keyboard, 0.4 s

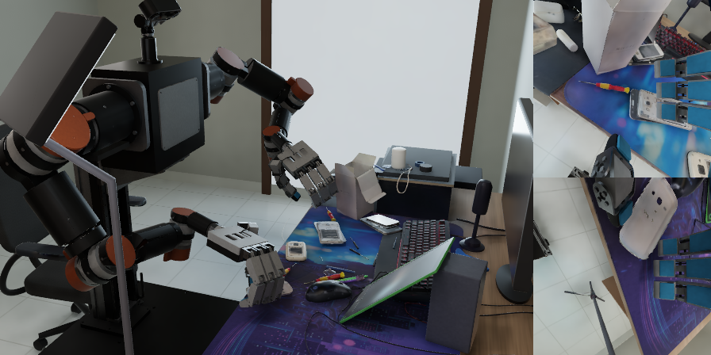R -23 718 1154, -4 99 -11, -24 10 97, 49, tips -99 -57 141, -111 -128 142, -78 -135 136, -52 -151 133. L 130 663 1622, 37 90 24, 76 -14 -64, 57, tips -101 59 139, -109 131 141, -82 147 140, -51 156 134. Camera 754, 0 34 94, 100 0 0

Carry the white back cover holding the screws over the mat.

R> a4 f8 s13 e3 x1
